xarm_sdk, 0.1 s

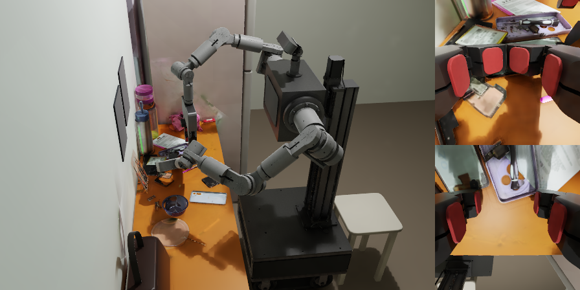R 454 -245 30, 0 -12 -99, 13 -98 12, 106. L 576 -119 18, 19 -79 -58, -98 -21 -3, 1. Camera 493 1561 1273, -8 -82 -56, -99 10 0
right.set_servo_cartesian([454.3, -245.3, 29.9, 172.9, 1.0, 7.6])
right.set_gripper_position(850)
left.set_servo_cartesian([575.9, -119.4, 18.5, -176.7, -54.2, -80.5])
left.set_gripper_position(11)

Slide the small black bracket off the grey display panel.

right.set_servo_cartesian([449.8, -246.3, 29.3, 172.9, 0.8, 7.4])
left.set_gripper_position(0)
